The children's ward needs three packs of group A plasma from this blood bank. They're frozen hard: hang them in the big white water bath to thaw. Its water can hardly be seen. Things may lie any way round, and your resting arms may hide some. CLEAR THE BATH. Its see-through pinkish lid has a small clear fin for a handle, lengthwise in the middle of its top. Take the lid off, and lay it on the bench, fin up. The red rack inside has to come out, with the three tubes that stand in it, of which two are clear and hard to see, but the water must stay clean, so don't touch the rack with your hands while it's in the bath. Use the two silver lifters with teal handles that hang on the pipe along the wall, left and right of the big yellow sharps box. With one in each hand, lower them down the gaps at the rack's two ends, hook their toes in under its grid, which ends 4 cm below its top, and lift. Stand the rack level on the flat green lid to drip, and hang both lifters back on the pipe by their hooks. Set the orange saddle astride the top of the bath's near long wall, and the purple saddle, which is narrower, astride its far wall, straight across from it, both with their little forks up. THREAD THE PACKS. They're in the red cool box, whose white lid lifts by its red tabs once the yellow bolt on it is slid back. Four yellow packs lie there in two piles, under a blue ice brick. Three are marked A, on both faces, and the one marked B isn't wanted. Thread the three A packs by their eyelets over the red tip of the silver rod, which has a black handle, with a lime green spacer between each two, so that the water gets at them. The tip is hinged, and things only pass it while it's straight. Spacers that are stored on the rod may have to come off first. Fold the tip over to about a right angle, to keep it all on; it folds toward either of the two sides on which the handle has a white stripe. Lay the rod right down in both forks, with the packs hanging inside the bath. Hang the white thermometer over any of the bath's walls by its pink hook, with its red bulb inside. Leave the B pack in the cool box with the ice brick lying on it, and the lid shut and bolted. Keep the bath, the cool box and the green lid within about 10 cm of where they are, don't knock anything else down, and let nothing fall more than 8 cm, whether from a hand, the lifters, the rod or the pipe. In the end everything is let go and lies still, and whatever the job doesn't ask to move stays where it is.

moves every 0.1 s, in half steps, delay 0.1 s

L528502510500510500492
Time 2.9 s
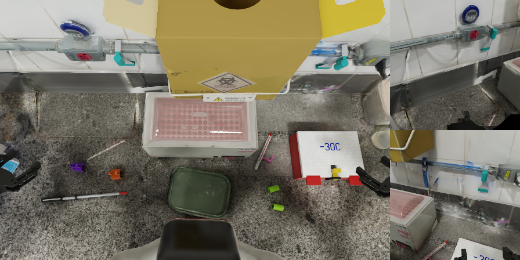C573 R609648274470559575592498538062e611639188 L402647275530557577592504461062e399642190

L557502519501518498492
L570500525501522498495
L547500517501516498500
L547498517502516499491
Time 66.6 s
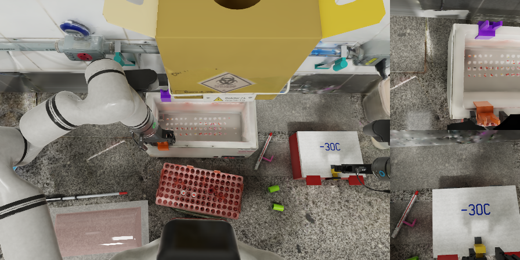C573 R612679276499599514600501501037e625617218 L481668291512599499599488502044e425599272

hold
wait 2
L500452500
L500402500
L501428502
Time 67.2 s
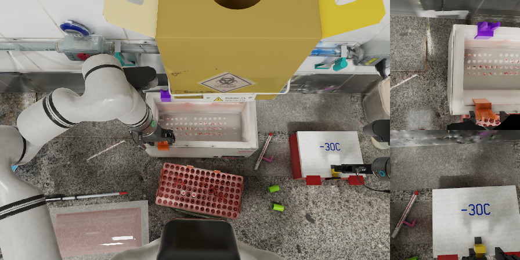C573 R612679276499599514600501501037e625617218 L481662290512599498599488502045e426597272

L500478500
hold
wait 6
R500528500
R498556499
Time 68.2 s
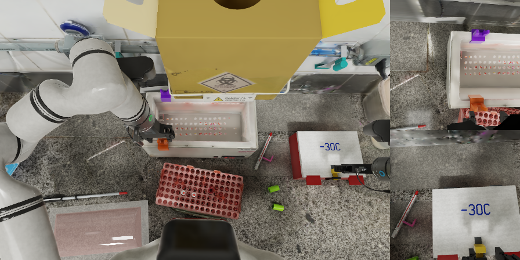C573 R612680276499599515600500501037e625617218 L481656291512599499599488502045e427593271

R497552497
R498532499
R500520500
R499514498
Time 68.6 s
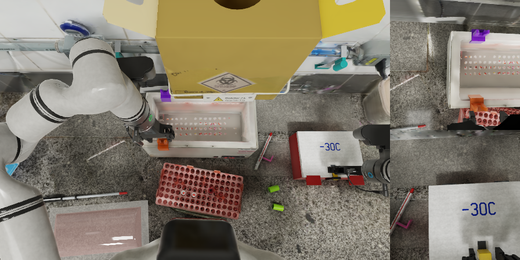C573 R611689276499599514600500501037e624622216 L481656291512599499599488502045e427593271

R498508499498498499494
R500502500498498499494
R499500502500500500488
R500500500500500500488
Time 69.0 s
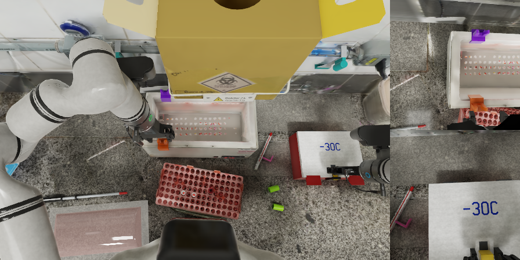C573 R611690276499599514600500502031e624623216 L481656291512599499599488502045e427593271

R500500500500500500488
R500500500500500500488
R500500500500500500489
R500500500500500500494
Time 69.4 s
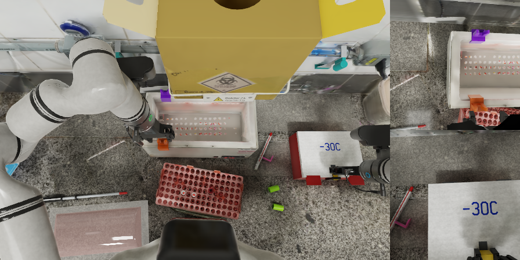C573 R611690276499599514600500502020e624623216 L481656291512599499599488502045e427593271

R500500500500500500494
R500500506500500500494
R501500513500500500504
R500500516
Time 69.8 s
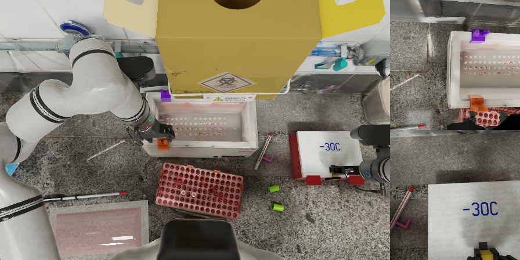C573 R611690277499599514600500502020e624623217 L481656291512599499599488502045e427593271

R500500516
R500500515
R499500512
R500500506500500500519
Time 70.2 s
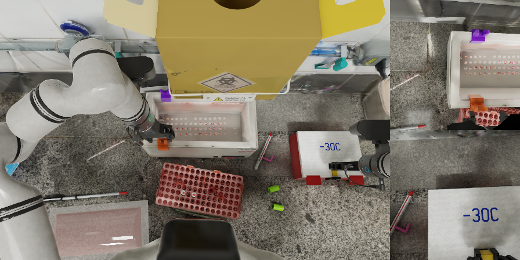C573 R611690279499599513600500502020e624623220 L481656291512599499599488502045e427593271

R499500504500500500519
R499500502500500500513
hold
hold
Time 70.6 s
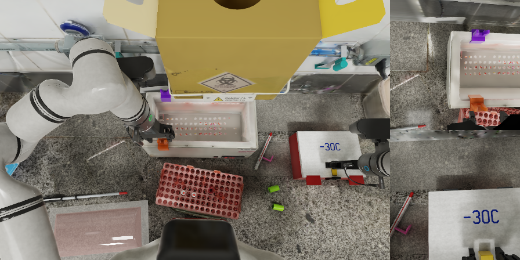C573 R611690280499599514600500502037e624622221 L481656291512599499599488502045e427593271

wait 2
R500466500
R500432500
R505450503
R504484501
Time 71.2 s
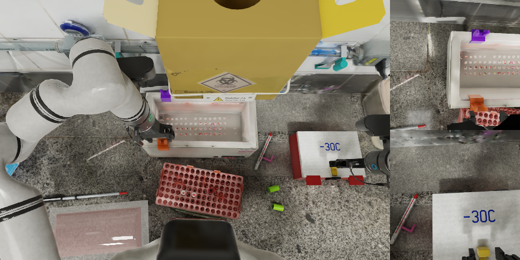C573 R611683280499599513600501502037e624619222 L481656291512599499599488502045e427593271

hold
hold
hold
R526500480501500498513
R547502463500500500513
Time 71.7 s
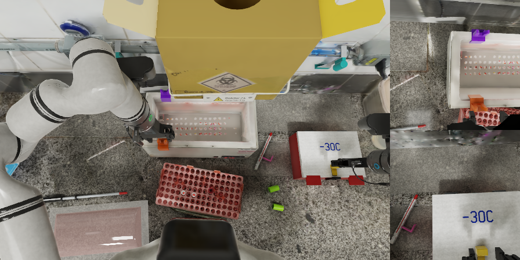C573 R612681279499599514600500502040e624618221 L481656291512599499599488502045e427593271

R556506453500502500508
R555508455500504500512
R556510453498502499511
R548508461500502500507
